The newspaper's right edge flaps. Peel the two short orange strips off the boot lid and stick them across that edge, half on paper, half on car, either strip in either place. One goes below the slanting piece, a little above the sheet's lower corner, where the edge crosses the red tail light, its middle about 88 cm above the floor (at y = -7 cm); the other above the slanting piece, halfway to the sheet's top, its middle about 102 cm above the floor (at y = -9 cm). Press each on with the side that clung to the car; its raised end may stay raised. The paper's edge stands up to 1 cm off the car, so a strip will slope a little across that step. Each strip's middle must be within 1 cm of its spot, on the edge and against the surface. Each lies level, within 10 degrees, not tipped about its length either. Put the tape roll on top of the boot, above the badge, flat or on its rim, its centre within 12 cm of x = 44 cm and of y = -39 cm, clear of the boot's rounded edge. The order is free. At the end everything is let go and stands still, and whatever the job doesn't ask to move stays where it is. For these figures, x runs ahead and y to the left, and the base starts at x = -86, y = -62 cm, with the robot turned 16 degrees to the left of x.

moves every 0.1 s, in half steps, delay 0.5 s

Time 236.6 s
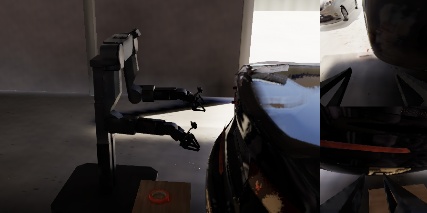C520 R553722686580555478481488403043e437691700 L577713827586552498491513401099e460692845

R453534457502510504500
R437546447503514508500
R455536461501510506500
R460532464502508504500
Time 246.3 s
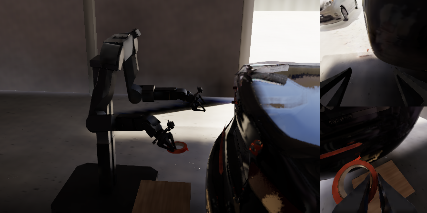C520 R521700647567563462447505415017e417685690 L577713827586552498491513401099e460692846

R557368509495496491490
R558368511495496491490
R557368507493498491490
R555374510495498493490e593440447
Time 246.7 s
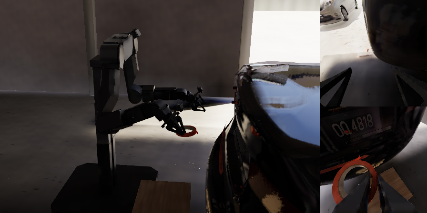C520 R533678648569562463449506414017e432684683 L577713827586552498491513401099e460692845

R555378508497498494490e588430445
R555382504496498496490
R557384505497500494490
R561390505
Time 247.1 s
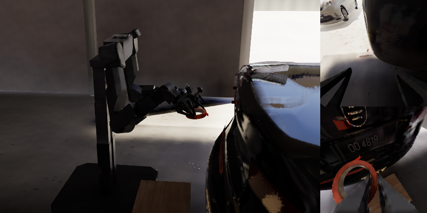C520 R544656649571560463450506414017e451678675 L577713827586552498491513401099e460692845

R555392488486500504490
R575406489
R589422486
R586458480e557440509
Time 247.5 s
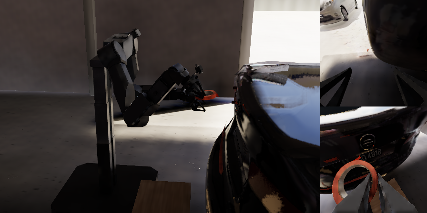C520 R555633652573559464450509414017e469664665 L577713827586552498491513401099e460692845

R584484492e548452511
R573496487
R552498496
R555498502504496498490
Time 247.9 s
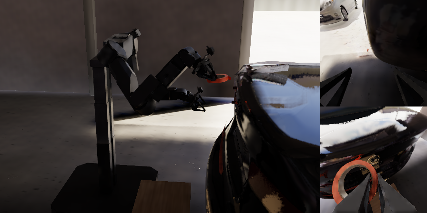C520 R568613648572557461450504414017e479639652 L577713827586552498490513401099e460692845

R568502496502494498490
R577506491e543464523
R554502500e532468516
R552502494
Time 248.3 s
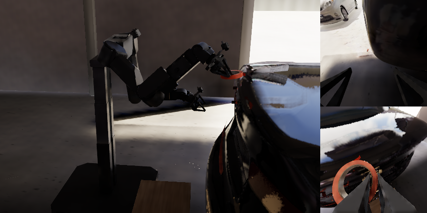C520 R581608642571557460448504415017e487629653 L577713827586552498490513401099e460692845

R566504494
R568506500
R543504509
R533512508
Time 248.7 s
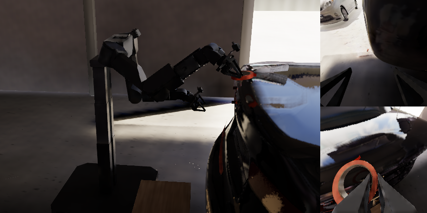C520 R593608638572557461449505414017e494624656 L577713827586552498491513401099e460692845

R537514510
R538512514
R530506519
R524504519
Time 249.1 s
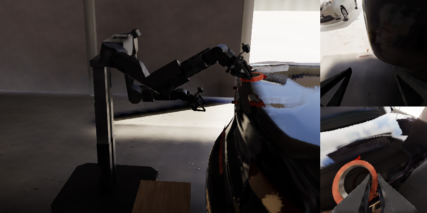C520 R602609634572557460449505414017e499618660 L577713827586552498490513401099e460692845

R522502520
R525502521
R525500523
R525500523
